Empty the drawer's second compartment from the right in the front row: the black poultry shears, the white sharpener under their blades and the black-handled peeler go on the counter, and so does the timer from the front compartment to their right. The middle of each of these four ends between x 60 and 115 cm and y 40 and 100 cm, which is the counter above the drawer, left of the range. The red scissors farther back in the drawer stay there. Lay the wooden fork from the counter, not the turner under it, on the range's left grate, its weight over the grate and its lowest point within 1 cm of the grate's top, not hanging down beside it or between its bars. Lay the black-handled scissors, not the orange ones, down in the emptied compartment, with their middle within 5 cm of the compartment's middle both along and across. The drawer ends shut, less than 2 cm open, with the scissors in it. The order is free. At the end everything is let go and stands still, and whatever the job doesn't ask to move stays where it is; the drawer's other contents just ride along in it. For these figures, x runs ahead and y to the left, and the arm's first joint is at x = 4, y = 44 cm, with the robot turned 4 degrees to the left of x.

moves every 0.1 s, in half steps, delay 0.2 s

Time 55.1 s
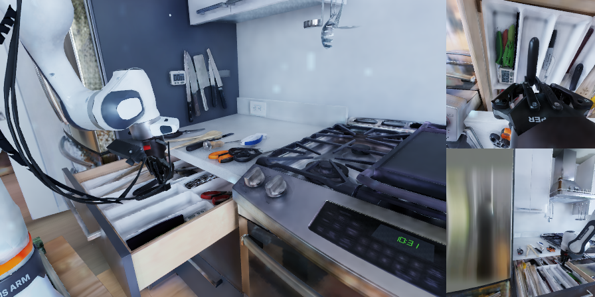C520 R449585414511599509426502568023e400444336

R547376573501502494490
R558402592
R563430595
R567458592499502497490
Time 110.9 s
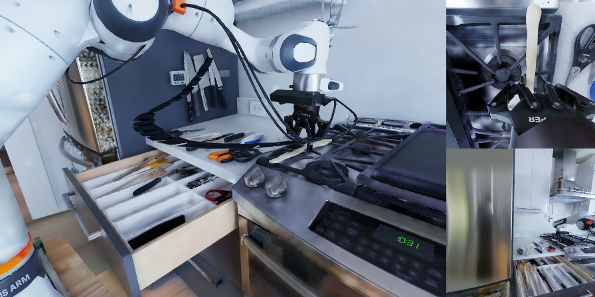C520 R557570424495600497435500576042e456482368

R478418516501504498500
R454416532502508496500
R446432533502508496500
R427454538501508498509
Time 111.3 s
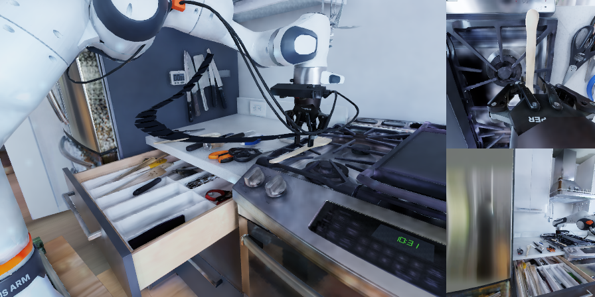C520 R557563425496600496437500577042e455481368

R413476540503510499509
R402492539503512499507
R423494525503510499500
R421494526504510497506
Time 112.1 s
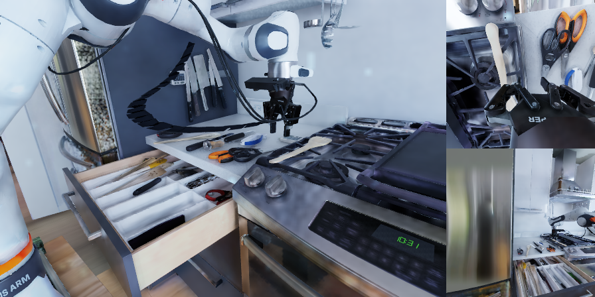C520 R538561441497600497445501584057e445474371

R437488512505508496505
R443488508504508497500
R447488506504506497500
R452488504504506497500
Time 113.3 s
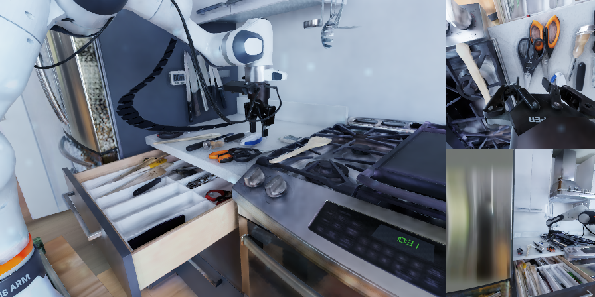C520 R526563449499600498452501588063e439470372

R481484490
R481484490
R481484490
R480488487
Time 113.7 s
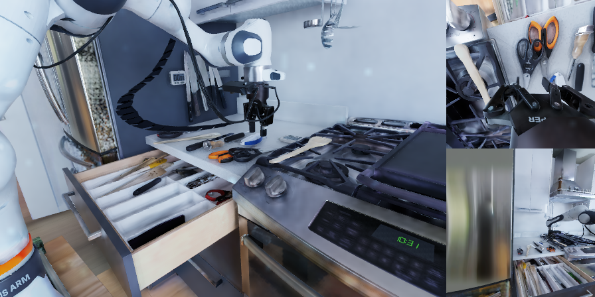C520 R525563449499600498452501588063e438469371

R481496485
R485506485
R490512488
R497512494
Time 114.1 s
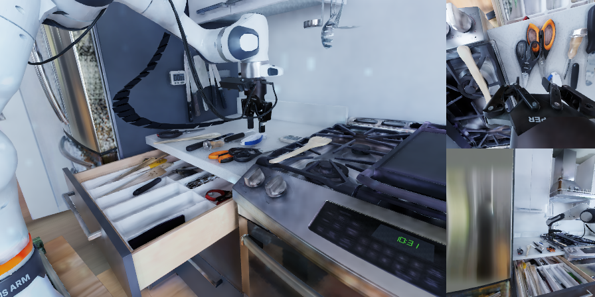C520 R523559448500600500452500588063e436466370

R501508498
R504504502
R504500505
R504498505
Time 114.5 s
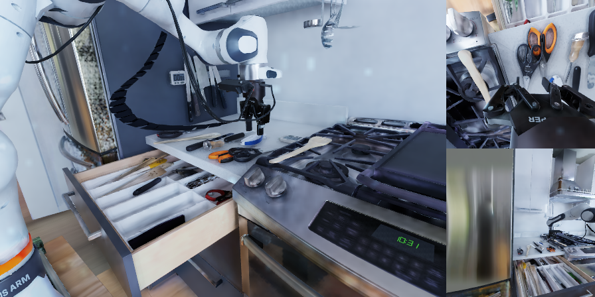C520 R522561447499600499452500588063e435465369

R504498505
R504498505
R504498505
R504498505
R504498505
R505500503
R504502502
R504504502
R502504501
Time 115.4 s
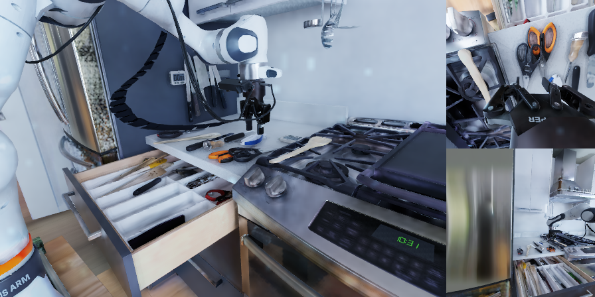C520 R523560447500600500452500588063e435465369

R502504501
hold
hold
hold
hold
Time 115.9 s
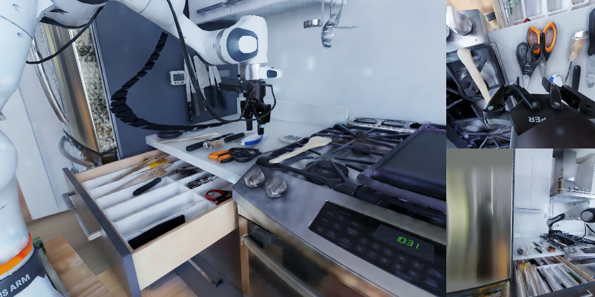C520 R523561447500600500452500588063e436466370

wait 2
R505528498509502505500
R512552499516504508500
R515564501519504510500
R512570504520502509500
R505564507517500507500
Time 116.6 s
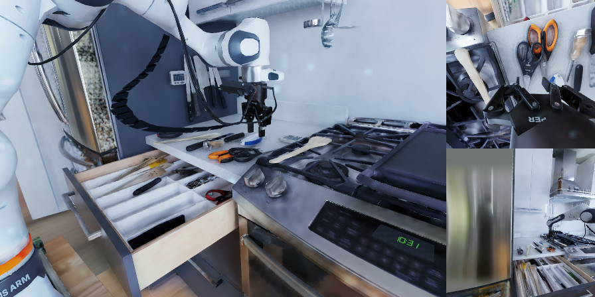C520 R525565447498600502454497589063e437467370

R494544511513500505500
R490534515512498502500
R488528514512498502500
R489528512511498501500
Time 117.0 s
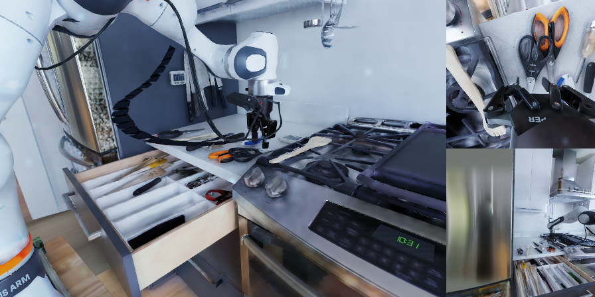C520 R526574447496600505455494589063e440470372

R489522508510498503500
R490522506510498503500
R491520509511498501500
R491522509511498501500
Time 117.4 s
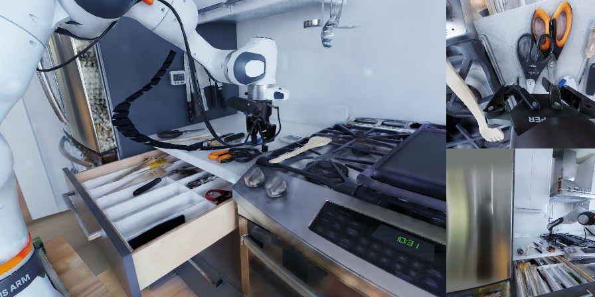C520 R526576447496600505455494589063e440471372

R491524509511498501500
R490522506510498503500
R490516506510498503500
R492510507510498503500
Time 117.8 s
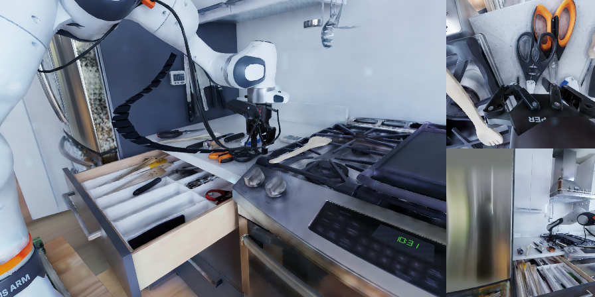C520 R526579448496600505455494589063e441472373

R492506507511498501500
R494504508511498501500
R492504502508500502500
R492500498
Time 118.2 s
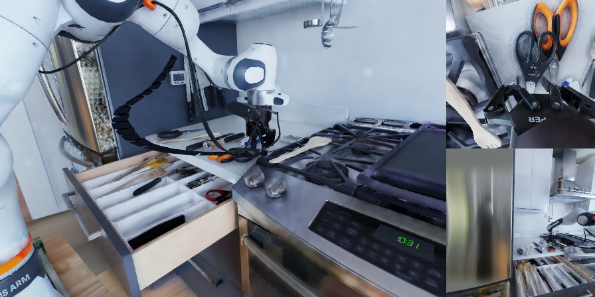C520 R526580449496600507454492589063e441472373

R493498496502500501460
R493498496502500501460
R492500498500500500460
R492502498500500500460
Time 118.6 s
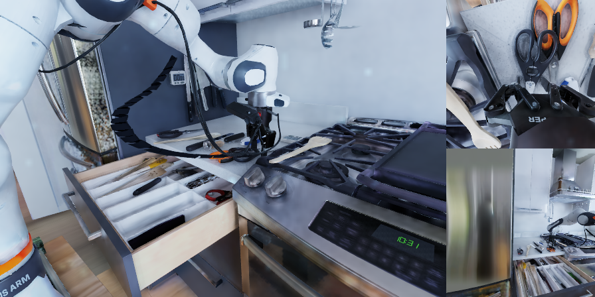C520 R526580449495599509455490588050e441472372

R494504499500500500460
R494504499499500502460
R494504499499500502460
R494504499
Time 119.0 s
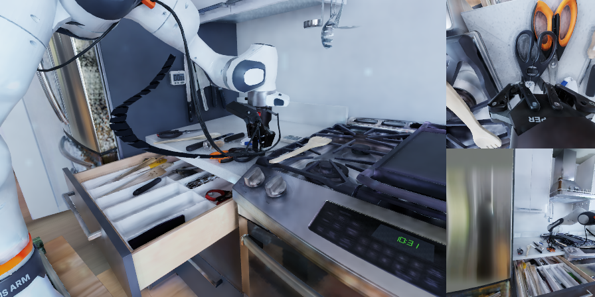C520 R526580449495599510454489588041e441471372

R494504499
R494504499
R494504499
R494504499
R496504500
R496504500
R496504500
R496504500
R496504500
R496504500
R496504500
R496504500
R496504500
R496504500
R496504500
R496504498
R496472500
R496440500
R487412495
R485386490
R467394478500498496490
R447414463500496496490
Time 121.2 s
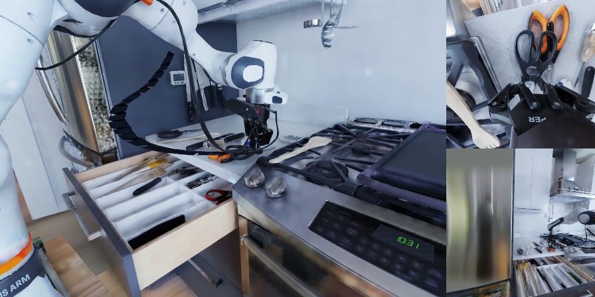C520 R522574449493599510454488588041e439468370

R431438447500494496490
R447456451498496495490
R449466450500494491490
R449472450501492489490
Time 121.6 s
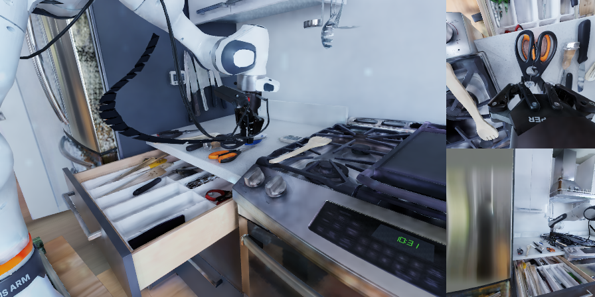C520 R511566445490599511452485586041e432460363

R440476447501492489490
R453476457501492489490
R450472458503492490490
R448470457506492489490
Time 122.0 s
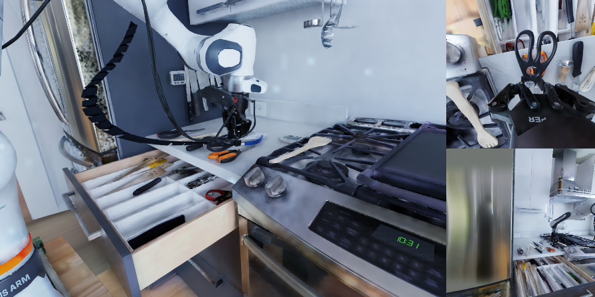C520 R501567439490599511449485585041e427455357

R441472453506492489490
R455472460504492488490
R453470461504492488490
R450470462506492489490
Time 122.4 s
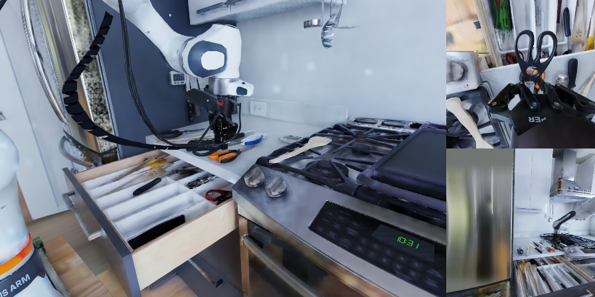C520 R490567434489599512446484583041e421450350

R443472458506492489490
R457472466505494491490
R455470465506492489490
R453470466506492489490
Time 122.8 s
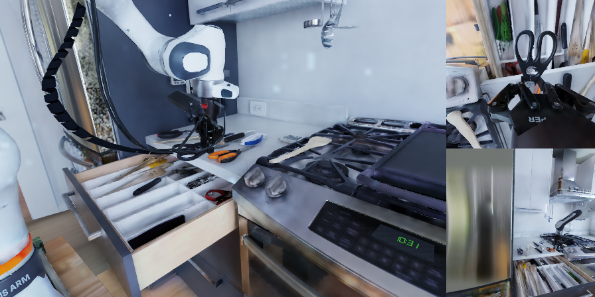C520 R479567428489599512443483581041e416446342

R445470464507492490490
R459470471507494490490
R455472469507494490490
R453472468507494490490
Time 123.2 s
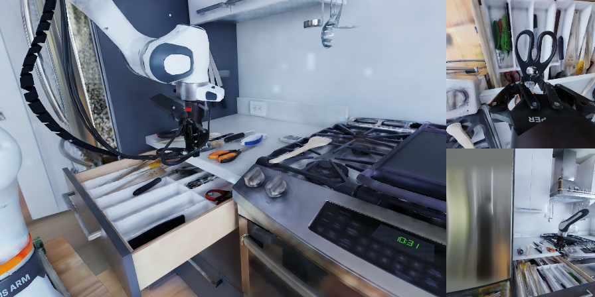C520 R468567423488598513440482578041e411444334

R444474465507492490490
R459472476507494490490
R460488477507494490490
R461504479509496491490
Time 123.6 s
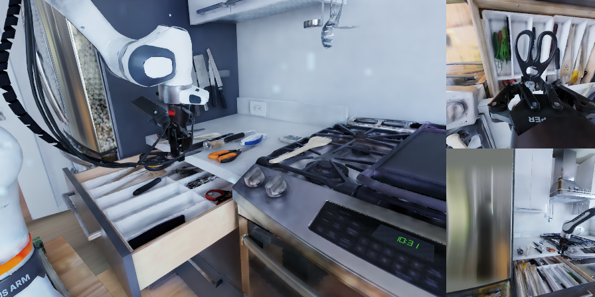C520 R456568416488598514437481575041e405443325

R457520479509496491490
R470540489510496494490
R483554498511498497490
R497560510510500498490
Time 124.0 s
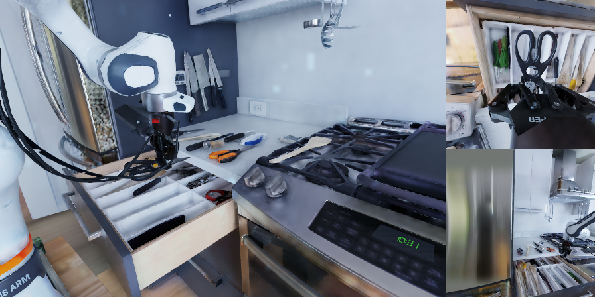C520 R449573411489598515434482573041e403443321

R513570518510502498490
R524578524508502498490
R531582528505500498490
R532588529505500498490
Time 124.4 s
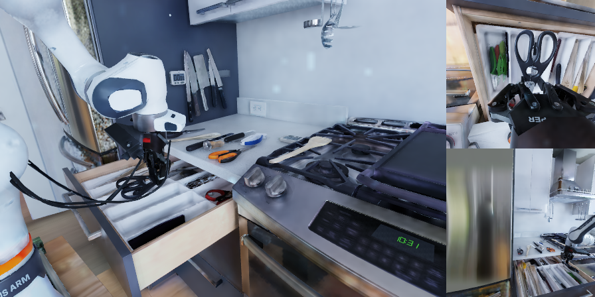C520 R444585409487597518435478572041e405443325

R536590530
R540590535505500496490
R544562541503500495490
R546534545503500495490
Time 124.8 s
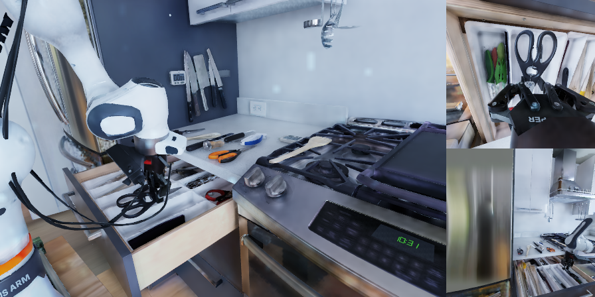C520 R443598407485597520435475572041e410445338

R545526547502500492490
R543528548505500491490
R537536545505500491490
R536546544502500492490
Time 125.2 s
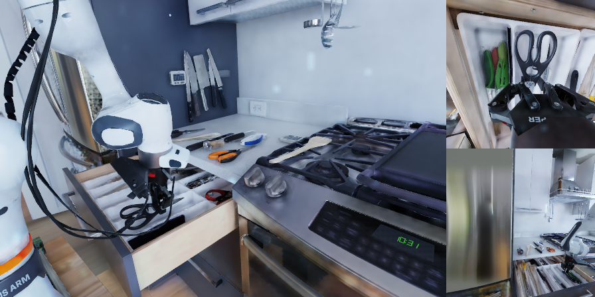C520 R444605407485597519435476572041e412448350

R535550541494500486490
R537552538488500480490
R539552532482500474490
R536548535478502473490
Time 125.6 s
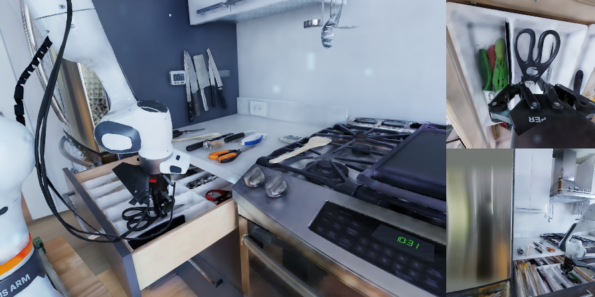C520 R444610407488598518435479573040e412451356

R536532539484502478490
R537516542492502485490
R537506540498502490490
R540500539502504492490
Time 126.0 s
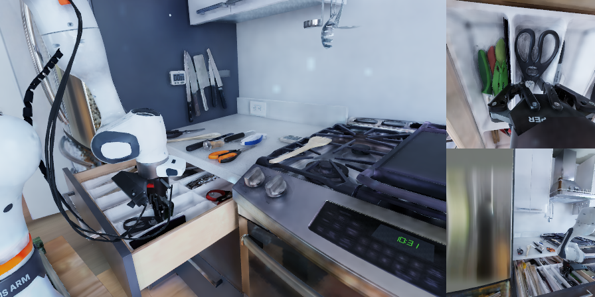C520 R444616407496600507433492573040e411454364

R538498539504504493514
R536496539504502493510
R530498537503502495510
R520498526
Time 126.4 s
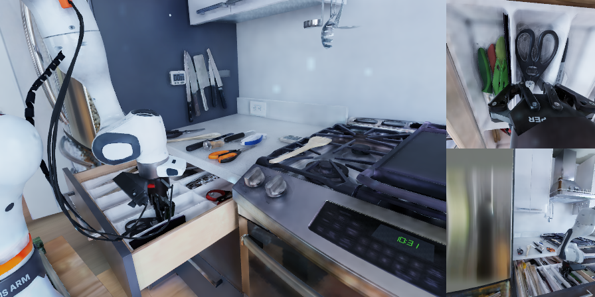C520 R446616408498600508433493574047e411455366

R509502514
hold
R495502497
R496500495
